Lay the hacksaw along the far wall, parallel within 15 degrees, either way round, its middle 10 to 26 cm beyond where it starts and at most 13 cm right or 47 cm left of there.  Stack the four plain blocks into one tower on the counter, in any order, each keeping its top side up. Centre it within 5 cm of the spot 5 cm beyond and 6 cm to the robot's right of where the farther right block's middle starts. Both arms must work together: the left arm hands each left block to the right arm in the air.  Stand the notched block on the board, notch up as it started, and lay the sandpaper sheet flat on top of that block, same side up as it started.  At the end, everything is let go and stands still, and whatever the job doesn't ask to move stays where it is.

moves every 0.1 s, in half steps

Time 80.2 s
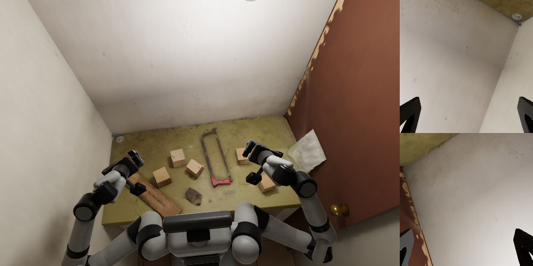C556 R550692361494562578410463522089e595723276 L426691351492561579417540461089e395722260

R510530501497502506500
R520560502497504512500
R534602503492506521500
R540622502492506527500e442588431
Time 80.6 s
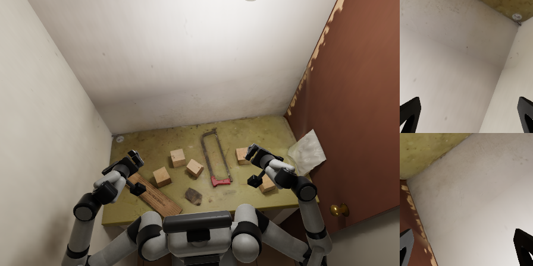C556 R554706362489565576415455526089e591730269 L426691351492561579417540461089e395722260

R544634502489508529500e432590434
R542628502492508527500
R539624510491510529500
R535632513487510531500
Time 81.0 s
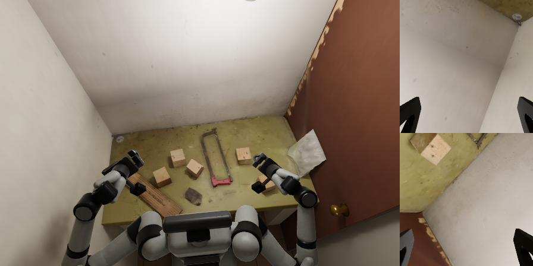C556 R562733364479567571427441535089e579744259 L426691351492561579417540461089e395722260

R524628528485510531500e460554500
R518624542481512530500e470552523
R506604569477518528500
R494592586475520528500
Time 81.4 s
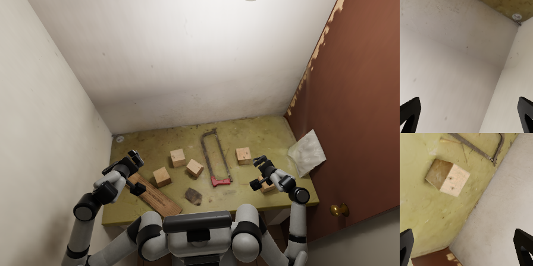C556 R563759374470573562447434552089e576751263 L426691351492561579417540461089e395722260

R477578598468518525500
R478564608464520521500e548490609
R488548605459522512500e549476623
R499536596455522510500
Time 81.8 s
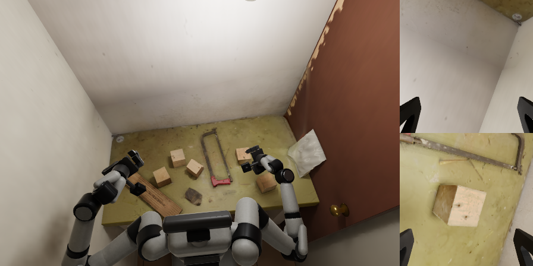C556 R558776392464583542467446578089e584749282 L426691351492561579417540461089e395722260

R516522586453522506500
R519512576453522504500
R526504571452522500500
R528498567452522500500e507418625
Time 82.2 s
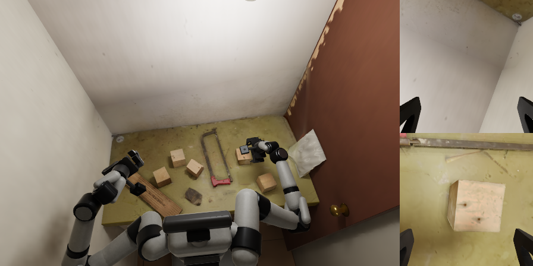C556 R560784404465593513482479596089e589739306 L426691351492561579417540461089e395722260

R526496563458520500500e492424616
R527496561464518499500
R508502545482510500500
R484510525
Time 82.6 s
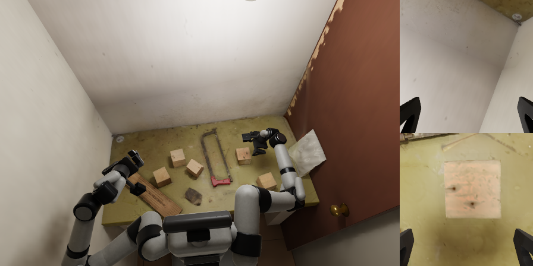C556 R565786413466594497492501600089e585729322 L426691351492561579417540461089e395722260

R481518506e501480514
R492526501e505474510
R503508506
R513486517504504496500
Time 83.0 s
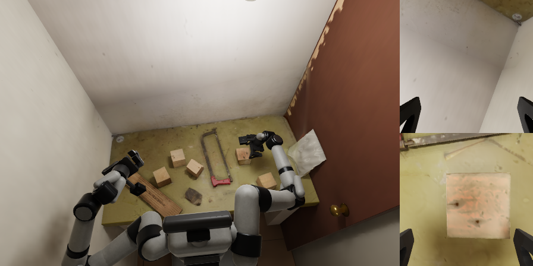C556 R561791412465594495491503600089e585728324 L426691351492561579417540461089e395722260

R505486512
R503492508
R503494506
R503494506
R503494506
R502496504
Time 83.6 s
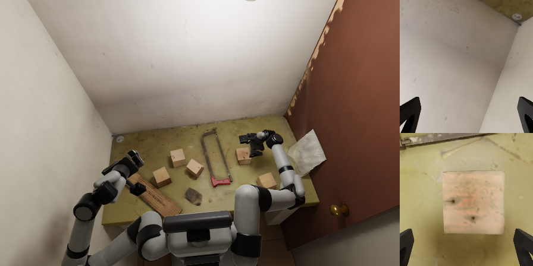C556 R562790412466594496492502600089e585727324 L426691351492561579417540461089e395722260

R502496504
hold
hold
hold
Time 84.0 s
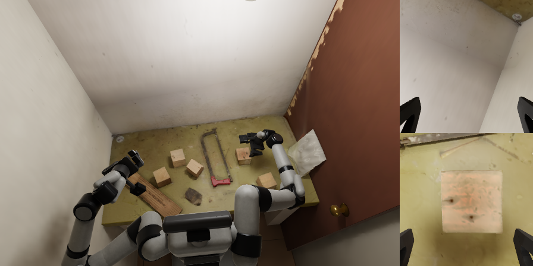C556 R562790413466594496492501600089e585727324 L426691351492561579417540461089e395722260

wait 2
R499526510
R496552520502500502500
R481564514
R466558503
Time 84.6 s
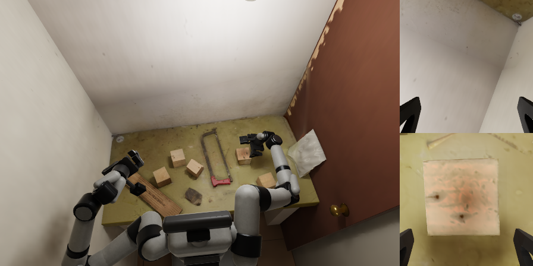C556 R563798416466594498493500600089e581730327 L426691351492561579417540461089e395722260

R472544497e483506513
R480534496e489500511
R486526497498498502500
R486518505502496502500
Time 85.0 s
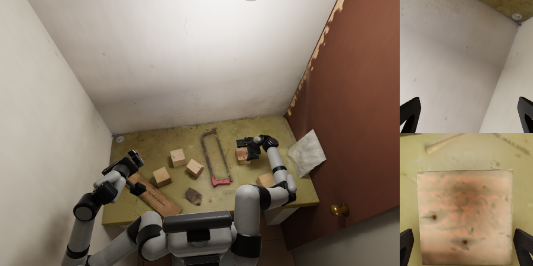C556 R560805415466594496492501600089e578731329 L426691351492561579417540461089e395722260

R482524502
R482528500
R484528499498496502500
R484526499
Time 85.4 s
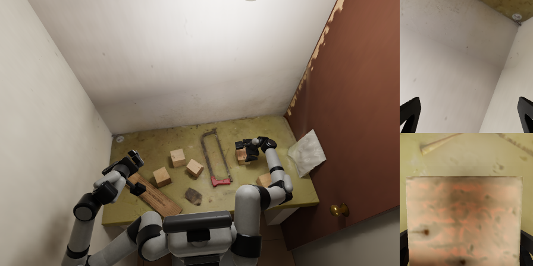C556 R559810415466594496490501600089e576733330 L426691351492561579417540461089e395722260

R484512501500498502472
R488502503502498500472
R494500501500498500482
R492500501500498502482
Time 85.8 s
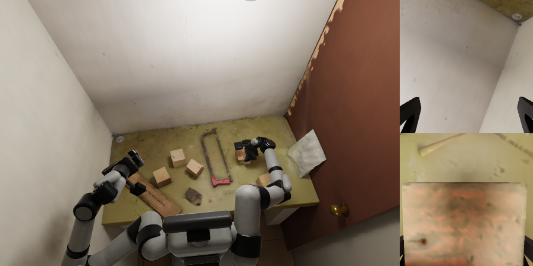C556 R558811415466594496490501599080e575733331 L426691351492561579417540461089e395722260

R494500501500500502482
R492500499
R494500499
R496500500
R496500500
R496500498
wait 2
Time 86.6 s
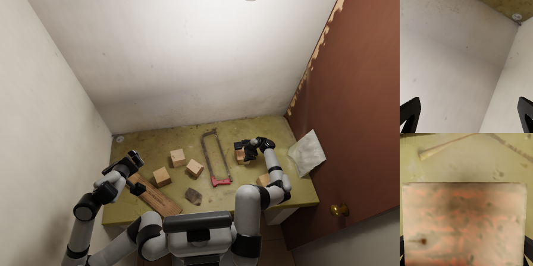C556 R557811415465594496489501599080e575733331 L426691351492561579417540461089e395722260

hold
hold
R506474505500506500490
R505450509500514500490
R520456518500532498490
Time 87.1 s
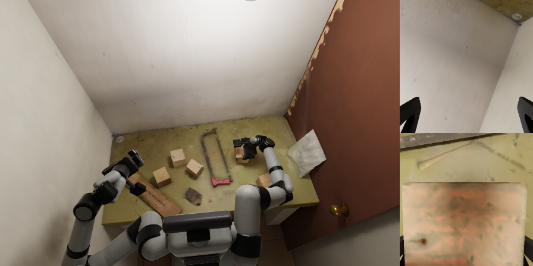C556 R556805417464593498497501600080e577733329 L426691351492561579417540461089e395722260

R538480524500550496490
R542500528500558498490
R536504527500558498490
R531500531502560498490
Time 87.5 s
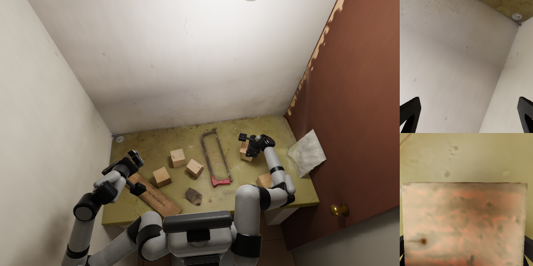C556 R565805421469595511537502593080e577733328 L426691351492561579417540461089e395722260

R519494536504556500490
R519496538504556502490
R527500537502560500490
R522514528502544500490
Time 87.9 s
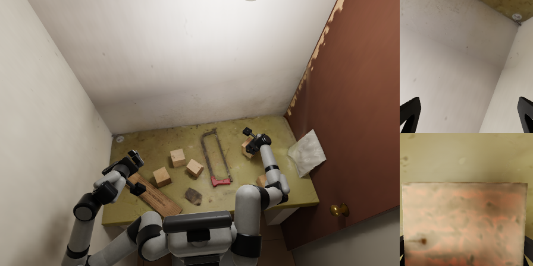C556 R569806427476594522570501571080e572736331 L426691351492561579417540461089e395722260

R510524523504528500490e462518519
R503526514502512500490
R499524506
R500512504502500498514
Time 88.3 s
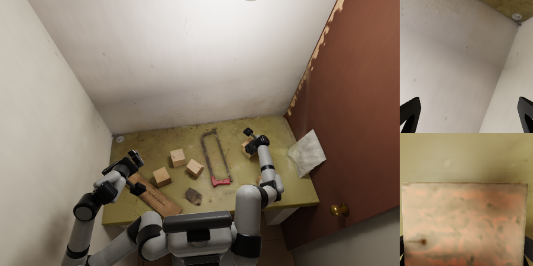C556 R570811428477594525576502565080e568738333 L426691351492561579417540461089e395722260

R503500506502500498511
R504500502502500498509
hold
hold
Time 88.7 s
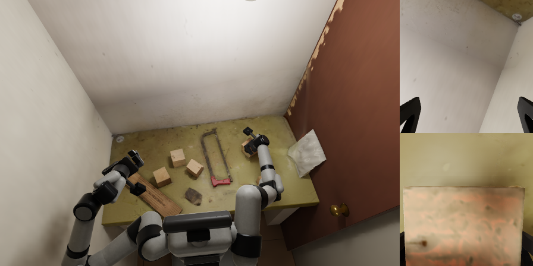C556 R570810429477594526576501565089e568738333 L426691351492561579417540461089e395722260

R506500501
R504502500
R504502500
hold
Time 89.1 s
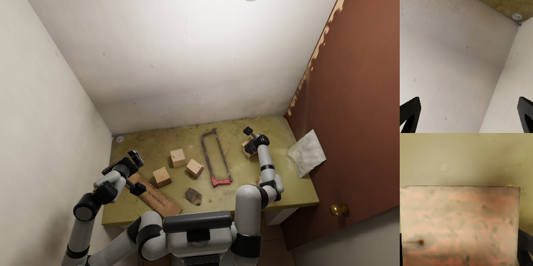C556 R570810429478594526576500565089e568738333 L426691351492561579417540461089e395722260

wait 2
R505484494
R507468491
R511458487
R514460481
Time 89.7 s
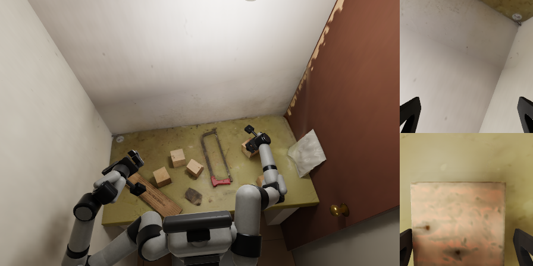C556 R571804429478594528576498565089e572738330 L426691351492561579417540461089e395722260

R514452473
R517440467496496502500
R531446443496472500500
R542460417498452500500
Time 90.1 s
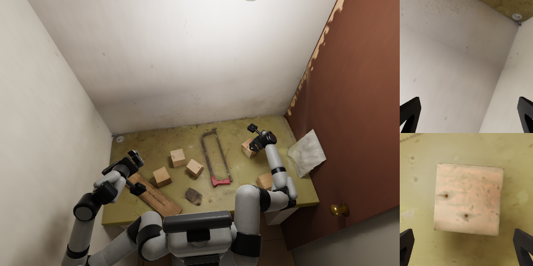C556 R574792422474593525567499574089e581734323 L426691351492561579417540461089e395722260

R549486398494446497500
R548500394492446497500
R537500397492442497500
R537496399494442497500
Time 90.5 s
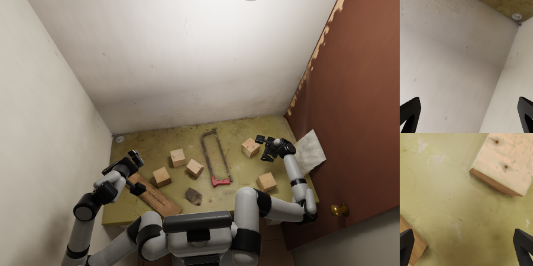C556 R583788405467593514534498594089e594729307 L426691351492561579417540461089e395722260

R535498399492442497500
R533502397492442497500
R533504397490442497500
R535504399490444499500e514480461
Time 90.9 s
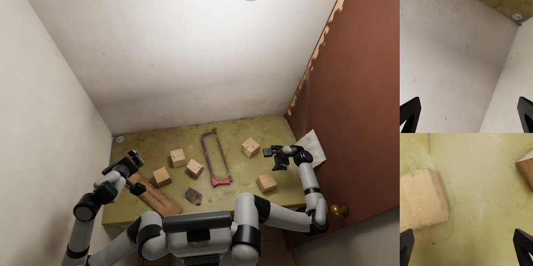C556 R590785387466594500493497600089e599725297 L426691351492561579417540461089e395722260

R530510408490452499500e511482471
R525514422492458497500
R507526448494476499500
R496532474494492499500
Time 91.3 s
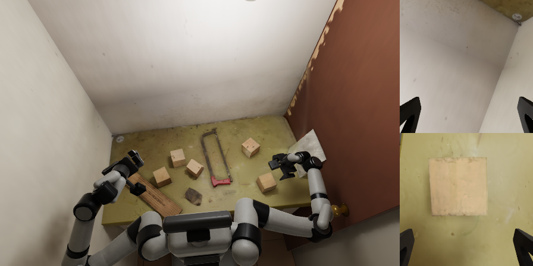C556 R594787376468594490470500596089e600723293 L426691351492561579417540461089e395722260

R491528489e507476507
R489526493e509470509
R494514495
R500506498
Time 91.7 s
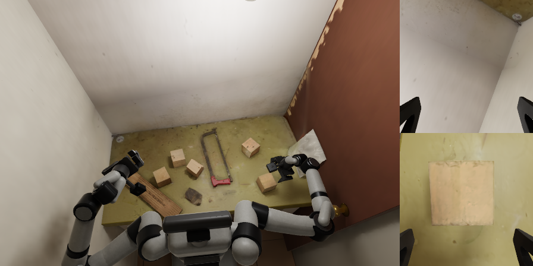C556 R593791375468594489470501595089e601720294 L426691351492561579417540461089e395722260

hold
hold
hold
hold
hold
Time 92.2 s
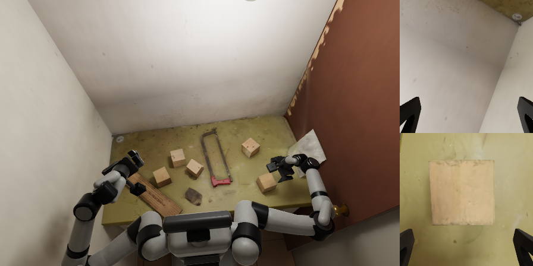C556 R593792375468594489470501595089e601720295 L426691351492561579417540461089e395722260

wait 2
R487522493
R475546488500500502500
R471554483
R477548486
